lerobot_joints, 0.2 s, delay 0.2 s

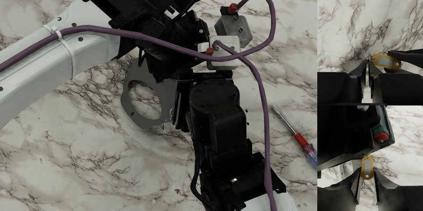R joints 43 112 74 13 12 12, 426 54 123, 79 45 -42, 45 -89 -11, 20. L joints -24 124 113 -51 14 28, 455 85 113, 31 -40 -86, -82 -58 -3, 2. Camera 134 -4 755, 36 14 -92, 37 -93 0
{"right_j1.pos": 43.5, "right_j2.pos": 112.1, "right_j3.pos": 74.4, "right_j4.pos": 13.0, "right_j5.pos": 11.8, "right_j6.pos": 11.7, "right_grip.pos": 24, "left_j1.pos": -24.0, "left_j2.pos": 124.4, "left_j3.pos": 112.6, "left_j4.pos": -50.6, "left_j5.pos": 14.4, "left_j6.pos": 28.1, "left_grip.pos": 3}

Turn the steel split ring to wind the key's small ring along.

{"right_j1.pos": 42.6, "right_j2.pos": 111.5, "right_j3.pos": 73.4, "right_j4.pos": 13.7, "right_j5.pos": 11.6, "right_j6.pos": 11.3, "right_grip.pos": 0, "left_j1.pos": -24.5, "left_j2.pos": 124.8, "left_j3.pos": 112.0, "left_j4.pos": -51.0, "left_j5.pos": 15.2, "left_j6.pos": 28.2, "left_grip.pos": 0}
